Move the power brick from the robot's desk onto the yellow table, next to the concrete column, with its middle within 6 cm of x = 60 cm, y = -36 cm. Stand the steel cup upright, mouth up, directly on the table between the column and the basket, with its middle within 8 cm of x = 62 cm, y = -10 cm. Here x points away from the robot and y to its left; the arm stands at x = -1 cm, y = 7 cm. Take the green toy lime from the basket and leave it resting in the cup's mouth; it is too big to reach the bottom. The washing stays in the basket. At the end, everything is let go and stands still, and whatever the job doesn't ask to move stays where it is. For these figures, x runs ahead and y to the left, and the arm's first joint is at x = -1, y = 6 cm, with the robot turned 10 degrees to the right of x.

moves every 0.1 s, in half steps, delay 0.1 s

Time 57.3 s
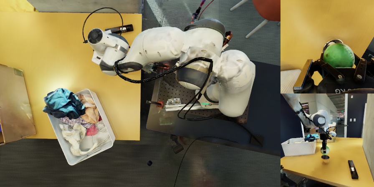C586 R453752322502600501595498531083e545622287

R499510502
R499508502
R501508503
R501508503
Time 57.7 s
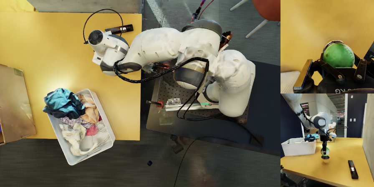C586 R452756322502600501595498531083e544624288

hold
R502496501
R502492501
R502488501
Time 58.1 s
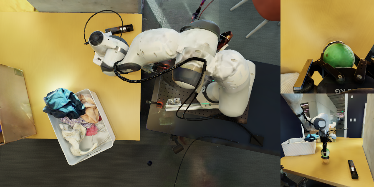C586 R452758322502600501595498531083e543625288

R502488501
R502488501
R503488499
R505488497
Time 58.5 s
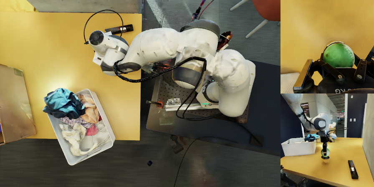C586 R452758323501600501595499531083e543625289

R508490496
R508490496
R510494495
R510496495
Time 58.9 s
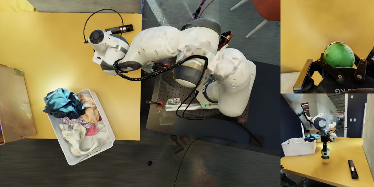C586 R451757323500600500595500531083e544625289

R509500497
R504500499
hold
hold
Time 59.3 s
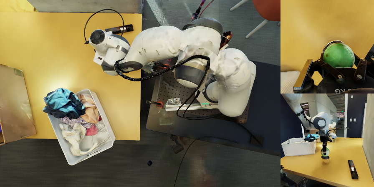C586 R453756322501600500595500531083e544624289

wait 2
R497514501
R496526499
R496534499
R494538498
R492538500
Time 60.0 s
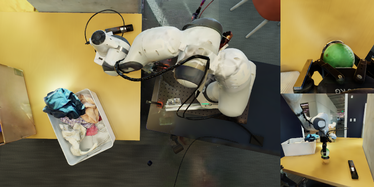C586 R453758322500600500595500532083e544624289

R492534500
R490532499
R489530501
R489524501
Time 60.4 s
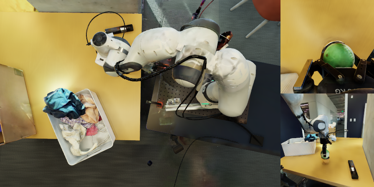C586 R454761322500600500595500532083e543626290

R487518500
R487514500500500500514
R487512500500500500505
R487512500500500500505
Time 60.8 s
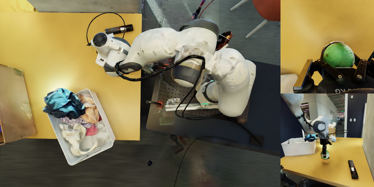C586 R454762322500600500595500532085e542626290

R487512500
R487512500
R489510503
R491508501
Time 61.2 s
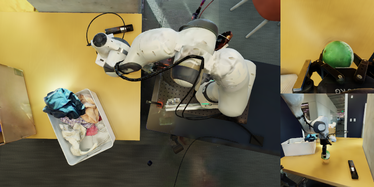C586 R453763322500600500595500532088e542627290

R493504502
hold
hold
R503496499
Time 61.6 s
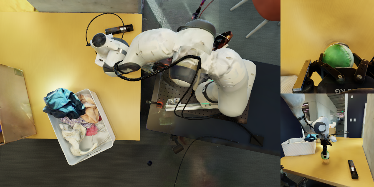C586 R452764322500600500595500532088e541628290

R504480499
R504464499
R506448500
R509434497
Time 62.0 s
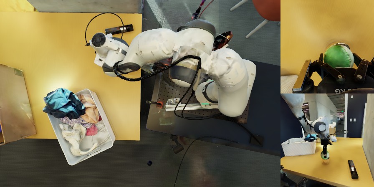C586 R451763322499600500595501532088e541628290

R514418496
R516408495
R518390495
R521376494
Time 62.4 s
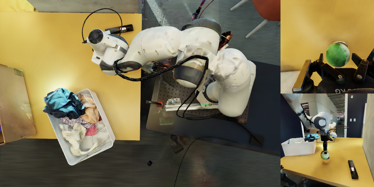C586 R450755323499600500595501532088e544624289

R523382495
R523392495
R523428495
R523460495
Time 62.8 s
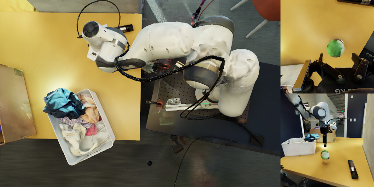C586 R449737323499600500595501532088e550617287

R521484494
R521496494
R518498495
R516496497
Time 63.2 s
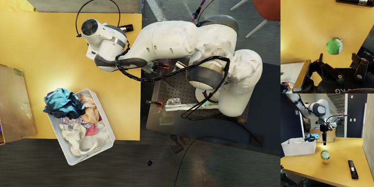C586 R450734322500600500595500532088e551615286

R511494497
R507494498
R504494499
hold
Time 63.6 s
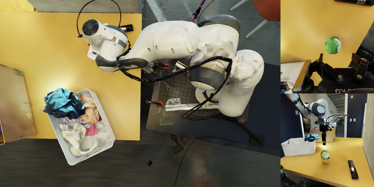C586 R452734322500600500595500532088e552615286

hold
hold
R497502501
R496502501
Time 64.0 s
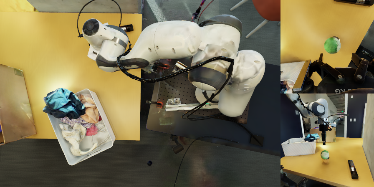C586 R453733322501600500595500532088e553614286

R496502501
R496502501
R496502501
R496502501
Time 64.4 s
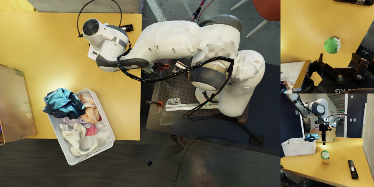C586 R453733322501600500595500532088e553614286

R496502501
R497502501
R497502501
R497502501
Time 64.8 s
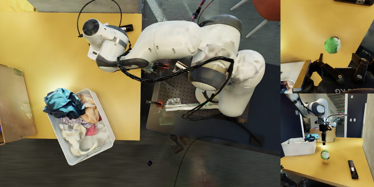C586 R452733322501600500595500532088e553614286

R497502501
R497502501
R497502501
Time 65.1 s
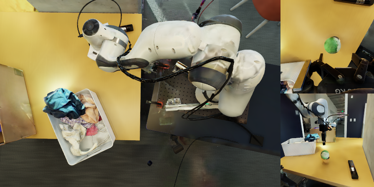C586 R452733322501600500595500532088e553614286

R497502501
R497502501
R497502501
R496502501
done
